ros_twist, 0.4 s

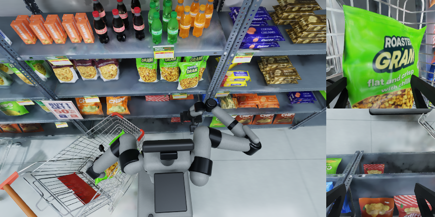R 304 -177 -16, -1 3 -100, 1 100 3, 89. L 258 370 -355, 72 -37 -59, 46 -38 80, 78. Camera -186 31 1043, 49 -3 -87, -5 -100 1

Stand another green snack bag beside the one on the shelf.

right_twist: {linear: {x: 0.000, y: 0.000, z: 0.000}, angular: {x: 0.00, y: 0.00, z: 0.00}}
right_gripper: {position: 0.089}
left_twist: {linear: {x: 0.016, y: -0.028, z: 0.066}, angular: {x: 0.00, y: -0.02, z: -0.01}}
left_gripper: {position: 0.078}
